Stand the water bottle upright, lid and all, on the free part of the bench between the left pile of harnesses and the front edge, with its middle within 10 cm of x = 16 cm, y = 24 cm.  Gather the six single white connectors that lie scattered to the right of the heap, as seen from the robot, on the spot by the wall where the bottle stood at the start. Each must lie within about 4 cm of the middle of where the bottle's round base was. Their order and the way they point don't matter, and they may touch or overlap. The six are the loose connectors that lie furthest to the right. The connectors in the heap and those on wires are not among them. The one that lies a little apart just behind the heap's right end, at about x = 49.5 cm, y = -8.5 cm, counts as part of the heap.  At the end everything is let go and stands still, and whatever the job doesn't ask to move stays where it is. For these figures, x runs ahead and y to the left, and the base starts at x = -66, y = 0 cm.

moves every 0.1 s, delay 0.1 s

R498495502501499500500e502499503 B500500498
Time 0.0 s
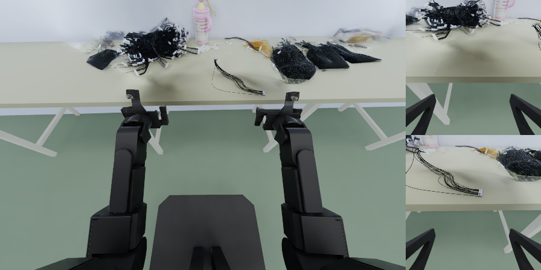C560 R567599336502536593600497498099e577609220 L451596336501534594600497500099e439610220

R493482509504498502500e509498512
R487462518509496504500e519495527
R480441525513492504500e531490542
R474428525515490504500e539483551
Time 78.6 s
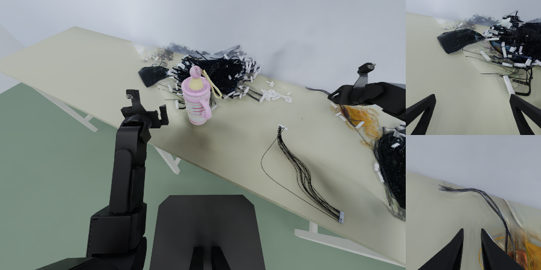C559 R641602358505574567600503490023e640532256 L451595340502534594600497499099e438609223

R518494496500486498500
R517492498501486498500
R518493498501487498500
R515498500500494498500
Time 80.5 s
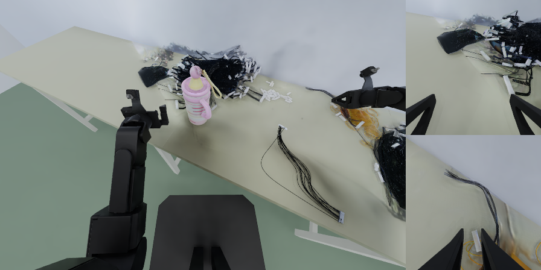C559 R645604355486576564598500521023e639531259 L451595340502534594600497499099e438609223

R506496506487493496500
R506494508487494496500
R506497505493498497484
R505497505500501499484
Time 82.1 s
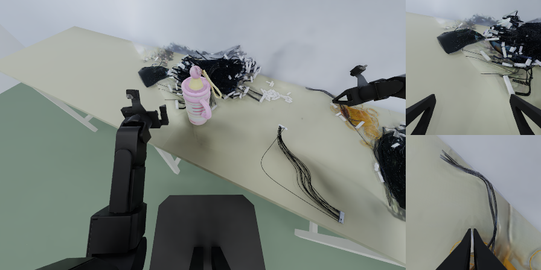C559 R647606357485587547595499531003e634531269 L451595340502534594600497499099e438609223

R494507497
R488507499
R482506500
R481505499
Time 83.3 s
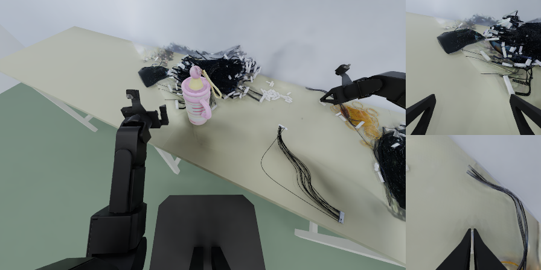C559 R635607360485588546595499532003e634532269 L451595340502534594600497499099e438609223

R505482495501498501524
R508480496503496501524
R510482497504492502513
R512486496505489502500
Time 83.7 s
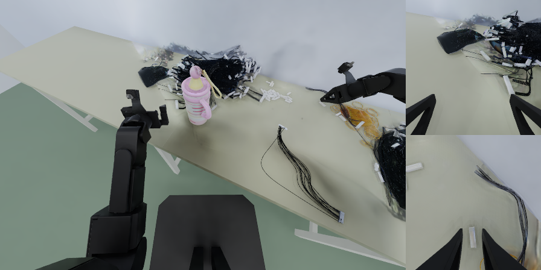C559 R633603358480587545592501539026e635530267 L451595340502534594600497499099e438609223

R518489497506490502500
R515490498506489502500
R512496500504492501500
R506502502502495502500
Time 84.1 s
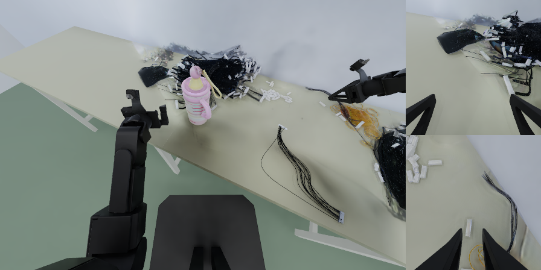C559 R637599356468582547583500556026e635529268 L451595340502534594600497499099e438609223

R502507501
R504507502
R503507500
R502510499
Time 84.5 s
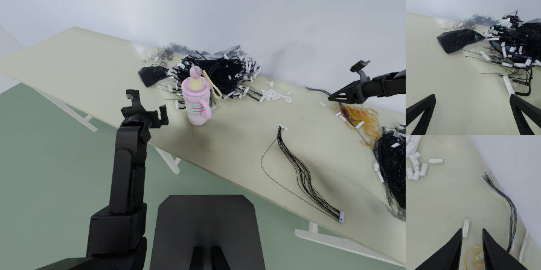C559 R638600357466581547581500559026e633529272 L451595340502534594600497499099e438609223

R499511499
R499510499
R499508498
R500506497
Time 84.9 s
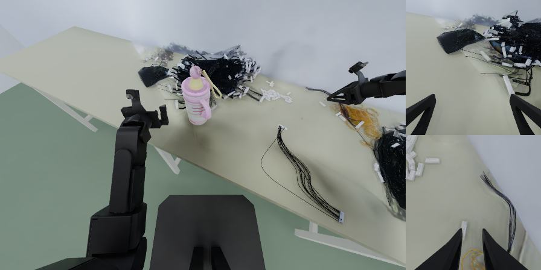C559 R638602358466581548581499559026e632530273 L451595340502534594600497499099e438609223

R500506497
R500506497
R500506497
R499504497
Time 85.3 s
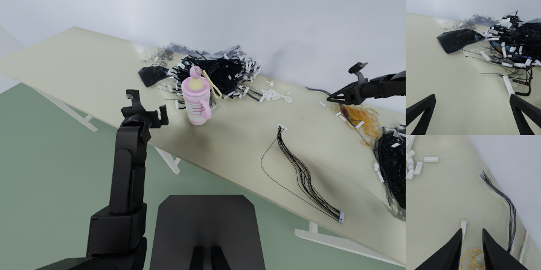C559 R638602357466581548581499559026e632530273 L451595340502534594600497499099e438609223

R499502499
hold
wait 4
R497501498500505500500
R494502497500510500500
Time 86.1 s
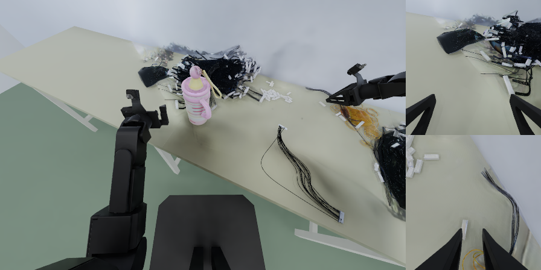C559 R638604357467582548582500557026e632531273 L451595340502534594600497499099e438609223

R489501490500508500500
R493494491501509500500
R494495495502504501500
R494500497
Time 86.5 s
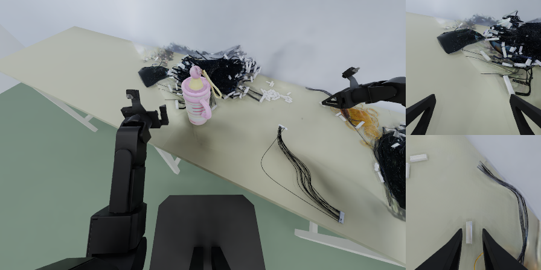C559 R636606356475582551590500545026e636532266 L451595340502534594600497499099e438609223

R501502499
R503503499
R503504500
R503506500
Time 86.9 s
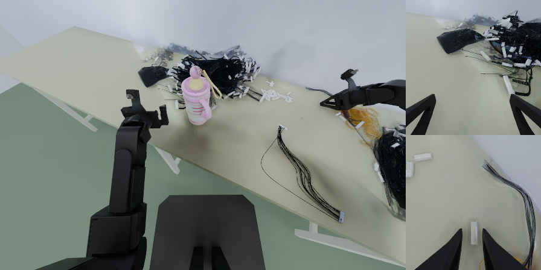C559 R635607355474581552589500545026e636532265 L451595340502534594600497499099e438609223

R501504501
hold
R500501500500500500495
R499501501500500500495
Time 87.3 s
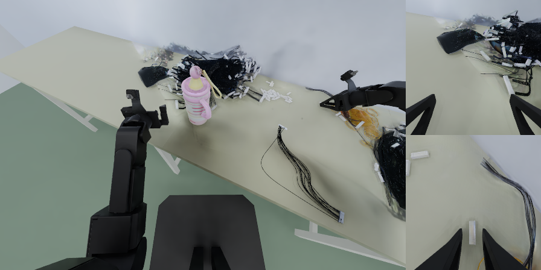C559 R635608355474581552589500545026e636532265 L451595340502534594600497499099e438609223

R500500501500500500495
R499501500500500500495
R500501500500500499495
R499501499500499500495
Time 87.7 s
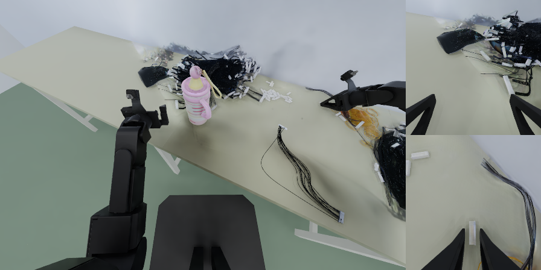C559 R635608355474581552589500545018e636533265 L451595340502534594600497499099e438609223

R499500500500500500495
R500500500500500500495
R500500500500500500495
R500500500500500500495
